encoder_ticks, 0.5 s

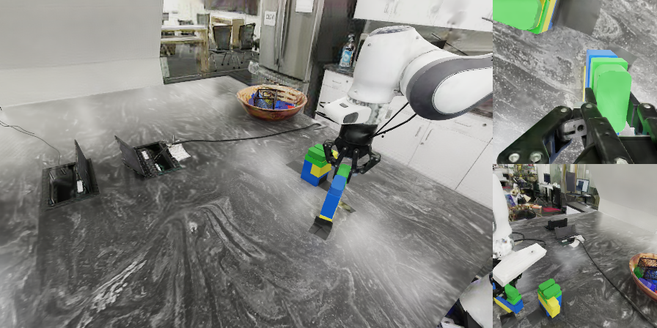R joints 53 -27 -50 -142 -24 121 -75, 433 8 113, 0 0 -100, -100 -5 0, 31. Camera 385 574 497, 43 -69 -58, -83 -55 4
2657,1740,1480,435,1778,3425,1196,31

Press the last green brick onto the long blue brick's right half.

2660,1747,1469,427,1781,3443,1193,0
